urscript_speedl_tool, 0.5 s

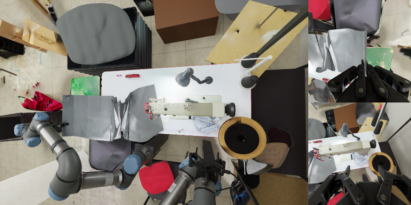R 25 761 -223, 7 88 47, 99 0 -16, 87. L -1051 984 -168, 26 97 0, -97 26 1, 5. Camera 1175, -29 96 1, 96 29 0

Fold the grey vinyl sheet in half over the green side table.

speedl(in_tool([0.000, 0.000, 0.000, 0.00, 0.00, 0.00]), a=5) # right
rq_move(0) # right
speedl(in_tool([-0.002, -0.002, -0.052, -0.10, 0.01, 0.00]), a=5) # left
rq_move(254) # left
